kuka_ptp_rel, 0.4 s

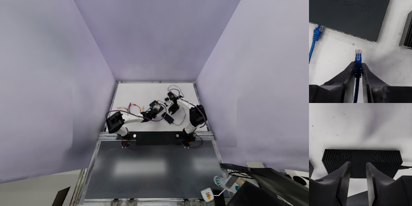R joints 22 95 62 -57 0 68, 235 -171 54, 0 0 -100, -71 -70 0, 22. L joints -62 88 45 -4 -27 -19, 229 15 69, 69 -33 -65, -50 -86 -9, 12. Camera -171 11 954, 52 0 -86, -1 -100 -1

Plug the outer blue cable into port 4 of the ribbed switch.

R: GRIP(21.7)
L: PTP_REL {A1 -6.78, A2 -0.93, A3 -2.16, A4 1.10, A5 0.09, A6 0.00}
L: GRIP(0.0)
